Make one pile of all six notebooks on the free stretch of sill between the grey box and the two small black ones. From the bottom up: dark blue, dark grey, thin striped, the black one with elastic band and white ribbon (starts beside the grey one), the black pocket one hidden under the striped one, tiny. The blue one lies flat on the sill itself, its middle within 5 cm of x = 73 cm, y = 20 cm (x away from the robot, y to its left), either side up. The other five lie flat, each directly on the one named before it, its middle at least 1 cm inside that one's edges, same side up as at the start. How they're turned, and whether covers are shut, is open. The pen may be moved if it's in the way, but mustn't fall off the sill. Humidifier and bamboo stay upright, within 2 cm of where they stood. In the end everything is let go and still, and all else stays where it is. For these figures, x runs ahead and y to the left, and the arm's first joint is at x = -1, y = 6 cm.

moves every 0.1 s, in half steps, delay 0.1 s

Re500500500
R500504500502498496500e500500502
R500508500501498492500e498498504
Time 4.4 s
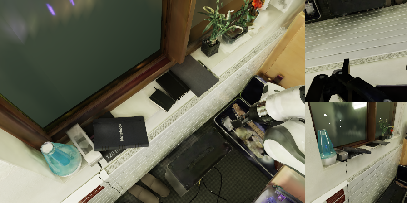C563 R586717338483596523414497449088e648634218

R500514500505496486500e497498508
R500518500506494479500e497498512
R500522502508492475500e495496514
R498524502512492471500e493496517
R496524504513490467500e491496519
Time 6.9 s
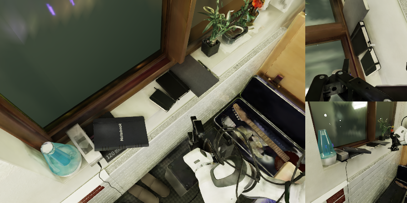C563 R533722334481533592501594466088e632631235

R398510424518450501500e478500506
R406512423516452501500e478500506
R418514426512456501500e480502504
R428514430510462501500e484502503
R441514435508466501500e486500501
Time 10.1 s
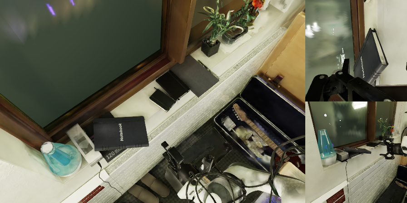C563 R507726315438515577505599485088e622633239

R424562574507492540478
R425558566507492534480
R430552558504494528490
R447534540503496518500
R462518527503498512500
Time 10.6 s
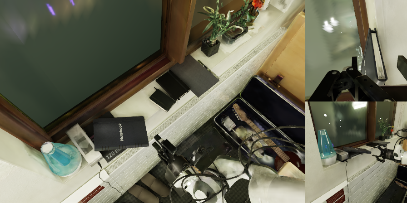C563 R498734324433501575487598487065e607637245

R475506518505498508500
R483500511504498506500
R476498522504498504500
R467498535
R456502546
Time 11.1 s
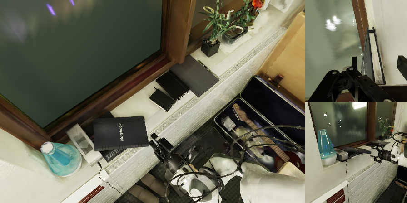C563 R495734326433499574485598487066e602639247

R448506552
R446512555
R448514550
R457516538
R468516525
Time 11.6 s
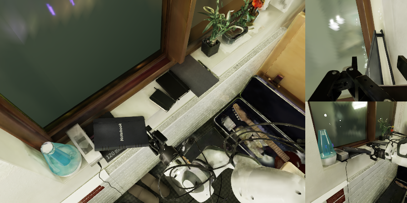C563 R489733334433497574483598489066e597642250

R479516514
R485514507
R488512505
R488512505498500498460
R490512505498500498460
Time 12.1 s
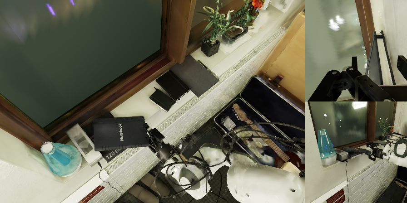C563 R487734336433497574483598489064e595643251

R490510503500500498460
R492508503500500500460
R496504500500500500460
R498502498500500500464
R500498496500500500473
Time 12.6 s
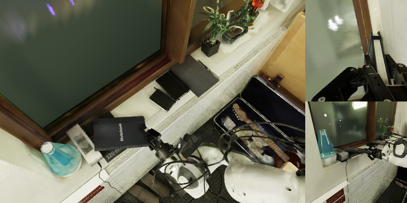C563 R486735337433498574484598489018e594644252

R500498496500500500482
R500498496500500500482
R500498496500500500482
R500498496
R500498496
R500498496
R500498496
R504486496
R510474495
R514462495
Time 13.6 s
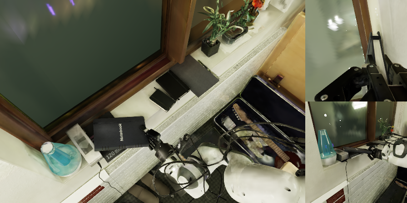C563 R486735336433498574484598488018e594644251

R520450496
R520450500
R522454502
R520464504
R518470503506502502490
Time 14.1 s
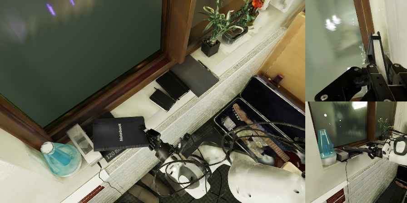C563 R486732335432500574484598486018e597642250

R516474505506502502490
R516472505506502502490
R514474505506502502490
R512478503
R508486501
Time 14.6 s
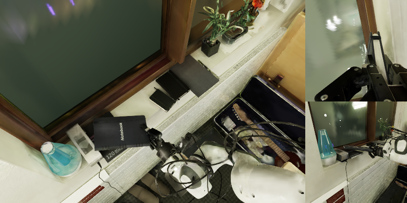C563 R488730336433499574485598487018e598641250

R504494500
hold
hold
R496502502
R496502502
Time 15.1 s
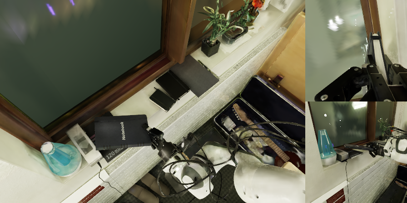C563 R489728336433498574484598489018e600640249

R494504502
R494504502
R494504502
R494504500
R494504500
R500502500498506498490
R506500500498514496490
R516498497498530494490
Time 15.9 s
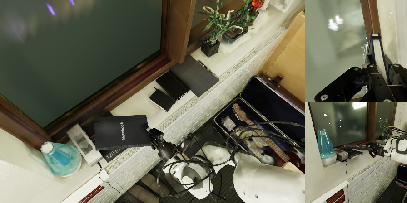C563 R489729335434498575484598489018e599641249

R524494494495542492490
R529490488495550490490
R529488482495550490490
R533486481495552490490
R533486483493552491490
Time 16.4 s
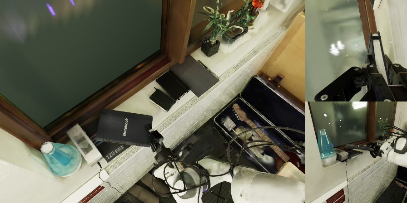C563 R494729334458502591486599491018e598641247

R533488483493552489490
R531490483493552489490
R523496488493552489490
R515502491493552491490
R504510496491552493490
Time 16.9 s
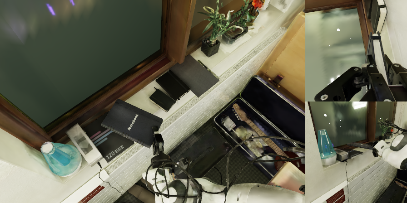C563 R502726332491507599489599492018e594642244

R494516498492554495490
R488520501490552495490
R482522501490550497490
R478532500494536496490
R476538500496522498490
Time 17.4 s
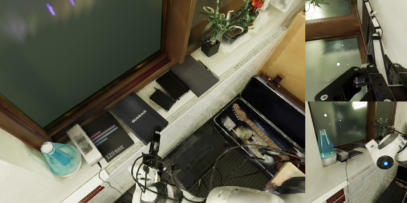C563 R504728333522511597489599491018e585649245

R478540498498512498490
R484536495498506498490
R487524493
R488518495504504494490
R490512497509504489490
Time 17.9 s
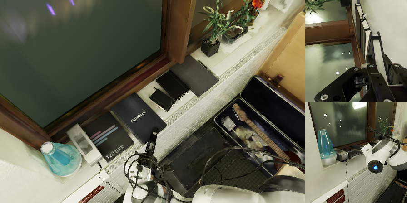C563 R502735334525511596491599491018e578655247

R488510497511504489490
R484510497513502485490
R480508500517500483490
R480502500513498485490
R480500500509498491490
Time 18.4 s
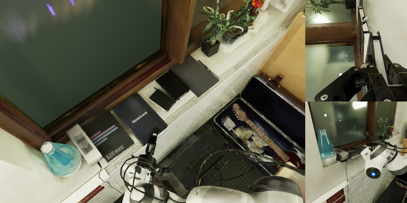C563 R503737334528503596498600497018e574658247

R482496499506498496490
R482496497
R484494497
R484494497
R486496497
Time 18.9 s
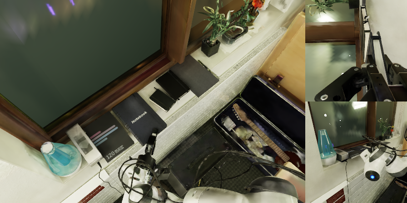C563 R502737334528501596500600499018e572660247

R490498499
R494500500500498498520
R498500502500500500520
R500500502500500500520
R500502502498500500513
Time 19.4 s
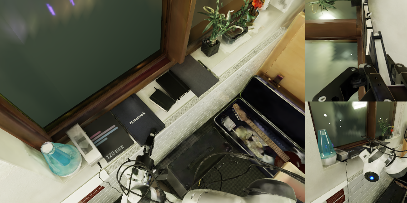C563 R500736334528499596500600501033e572661246

R502506500498500498505
R504510498
R504510498
R504510498
R504508498
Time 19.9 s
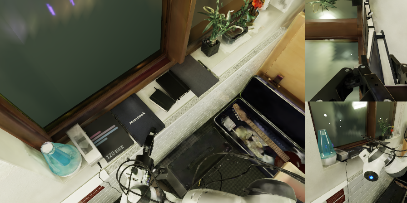C563 R500736334528499596501600501038e572661246

R504508498
R504506498
R504506498
R504504498
R502502498
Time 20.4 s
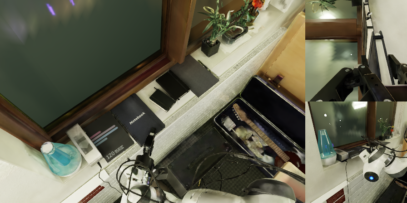C563 R500737334528499596501600501038e572661246

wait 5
R521500486
R538498469
R565496465500498502500
R587490465500494504500
R594486470502494504500
R592484499502488504500
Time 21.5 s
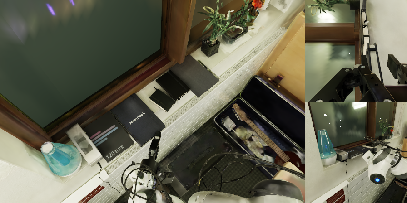C563 R509738330527500596503600499038e576656245

R586484527502482504500
R580486552502478506500
R562488547502482506500
R562490551500482506528
R558490551500480506528
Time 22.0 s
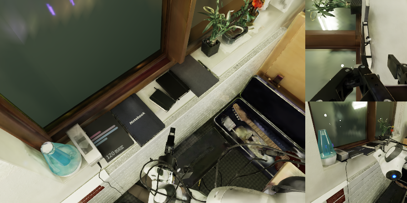C563 R523737336519500598503600499039e586648246

R565490559502478504526
R552490544502482504517
R556490546500482506509
R554490548500482506500
R561490557500480506500
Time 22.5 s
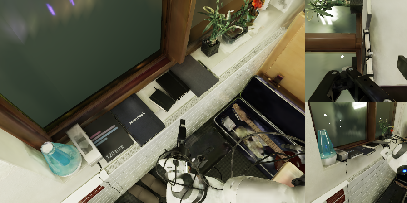C563 R532737344511500599503600500066e593643248

R550490544500484506500
R554490546500484506500
R554490548500482506500
R561490557500480504500
R550490546500484504500
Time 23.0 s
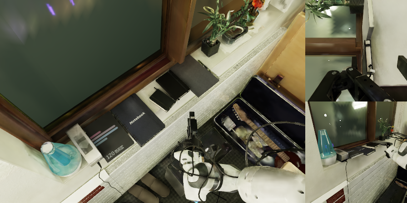C563 R544737355500500600503600500066e601640250

R552488548500484506500
R552488548500482506500
R559488557500480506500
R548490544500486506500
R550488546500486506500
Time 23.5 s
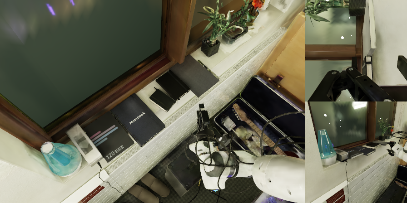C563 R555737365492500600503600500066e608638252

R542488543500484504500
R540488543500484504500
R542490543500486504500
R533488535500488506500
R524488528500490506500
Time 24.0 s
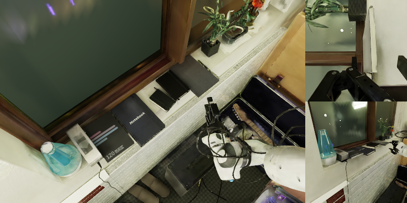C563 R563737372485500599503600500066e611637254

R516488523500490506500
R512488521500492504500
R512488519500492504500
R512488519500492504500
R512488521500492504500
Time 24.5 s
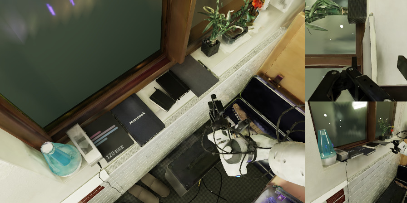C563 R566737374482500598503600500066e613637255

R514488521500494504500
R509488517500494504500
R503488514500496504500
R499486510500496504500
R497486510500496506500
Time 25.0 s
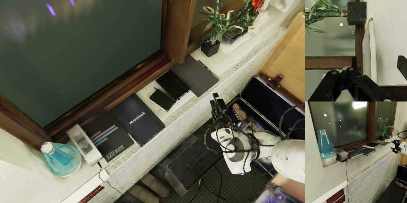C563 R569738376480501598503600500066e614637256

R497486510500496506500
R497486510500496504500
R497488510
R497490508
R496494504
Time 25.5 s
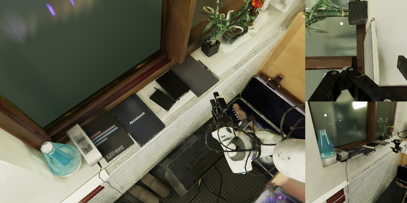C563 R569736377479500598501600500066e614637256

R496500502
R496502500
R496504500
R496504500
R498504500
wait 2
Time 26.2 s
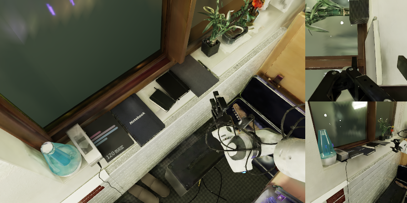C563 R568736377479500598501600500066e615637255

hold
hold
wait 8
R495504514
R490508529
R484512547502500500500
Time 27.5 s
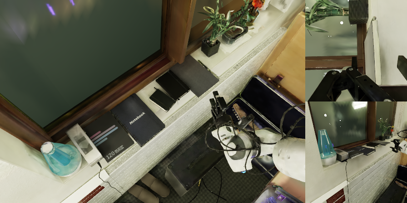C563 R568736378479500598501600500066e613638257

R481516560
R481516562
R483516562
R490512545
R496510528
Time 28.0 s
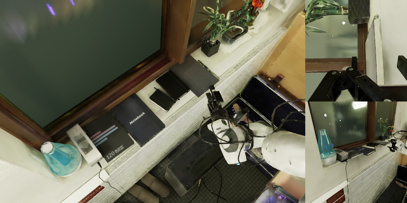C563 R565737387479498598501600502066e608641261

R501508514498498498460
R503506508498498498460
R504504504498498500460
R504502504498500500460
R502502502498500500460
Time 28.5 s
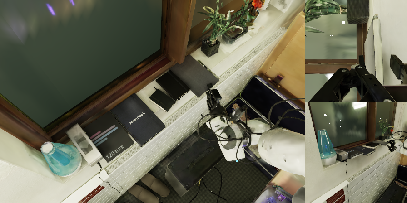C563 R565738389478499598501600502036e606642262

R500500500498500500464
R498500498500498500473
R496500498500498500482
R498498498500500500487
R496498496500500500487
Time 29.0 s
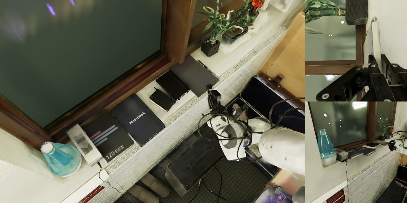C563 R565738390478499598501600501013e606642262

R498498496500500500487
R498498496
R498498496
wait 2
R502480494
R503462492
R518462474
R531462463
R540466455
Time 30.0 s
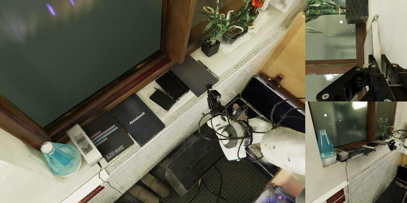C563 R565737388478501597500600499013e609641261

R542470454
R539472463
R537456467506500498490
R538440469508500497490
R534442475508502497490
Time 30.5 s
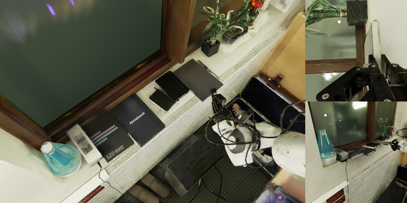C563 R569735382477502597501600498013e614638257

R529452482508502499490
R523466488
R520476494
R518482499
R518482501
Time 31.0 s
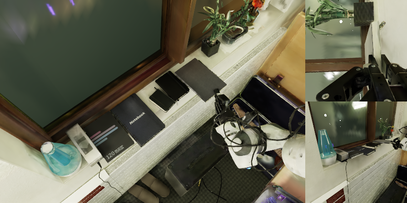C563 R571731380477501597500600499013e619635254

R514482499
R510484497
R504488498
R498494496
R496498498
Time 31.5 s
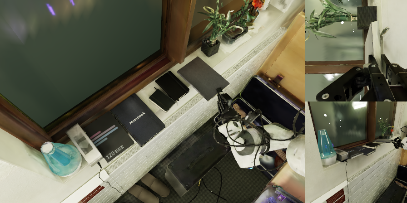C563 R573729380478500598501600501013e621635253

R494502498
R496502500
hold
R500502504
R502502504
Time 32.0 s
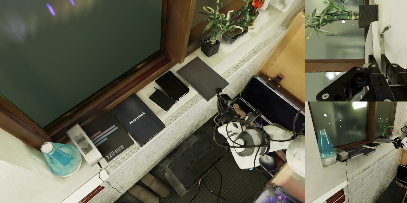C563 R573728379478499598501600501013e621635252

R500502504
R500502504
R498502504
R498502504
R481502489
R464502475
R442502459
R429500444
R427500438
R428498434
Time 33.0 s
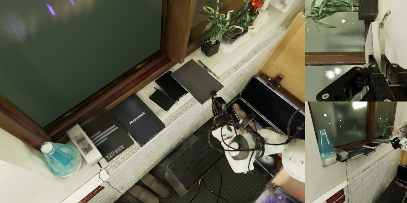C563 R564729374477499597501600501013e619635251

R432496433
R435494435
R434494433
R432492433
R434492433
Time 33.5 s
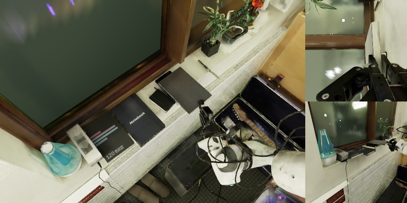C563 R549729362477499597501600502013e616635249

R432494433
R431494435
R429494438
R425494440
R421496442
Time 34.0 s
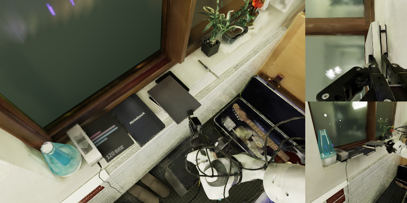C563 R537728351477499597501600502013e613635246

R419498444
R417502444
R415506443
R415508445
R413510445
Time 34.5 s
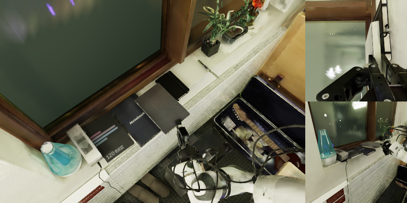C563 R522727338477498597501600502013e608636244

R413510445
R415510445
R418516448
R420524452
R439538469
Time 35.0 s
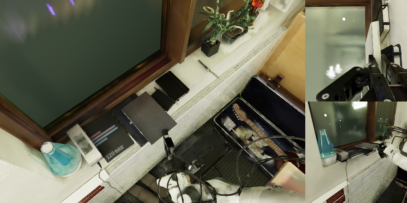C563 R508727328477498597501600502013e601639242

R459548485
R476542496
R486530501
R488516499
R490510497496502504490
